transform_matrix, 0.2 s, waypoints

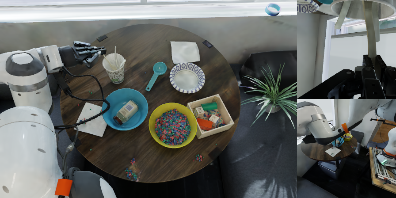R 789 166 187, 52 -77 -36, 81 58 -7, 10. Camera 275 -13 796, 46 1 -89, 1 -100 0
matrix: -0.264 0.812 0.520 0.789 0.257 0.579 -0.774 0.166 -0.930 -0.070 -0.362 0.187; gripper: 0.010

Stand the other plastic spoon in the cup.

matrix: -0.268 0.805 0.529 0.795 0.250 0.589 -0.769 0.169 -0.930 -0.074 -0.359 0.171; gripper: 0.000
